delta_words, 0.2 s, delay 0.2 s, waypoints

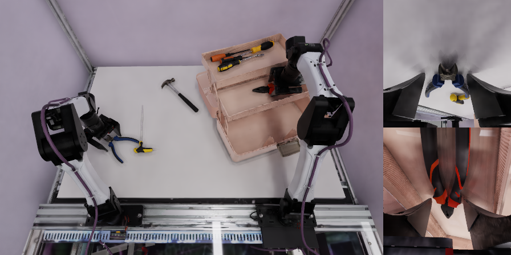R 326 709 610, 11 96 27, 4 27 -96, 64. L -369 845 434, 0 100 -1, 51 0 86, 82. Camera 858, -2 86 51, 100 2 0

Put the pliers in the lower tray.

R left 3 down 5 near 2 tipleft 1 L ccw 1 tipleft 1 open 1
